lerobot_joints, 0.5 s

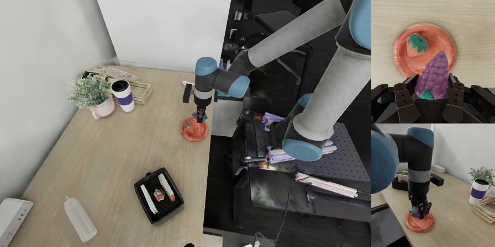R joints -204 -83 134 -141 -90 -21, 419 -37 85, -1 0 -100, -5 -100 0, 46. Camera 427 506 766, 7 -58 -81, -99 -12 0
{"j1.pos": -203.6, "j2.pos": -82.7, "j3.pos": 133.8, "j4.pos": -140.9, "j5.pos": -90.0, "j6.pos": -20.6, "grip.pos": 55}

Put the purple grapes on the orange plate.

{"j1.pos": -203.4, "j2.pos": -80.2, "j3.pos": 134.5, "j4.pos": -144.1, "j5.pos": -90.0, "j6.pos": -20.3, "grip.pos": 8}
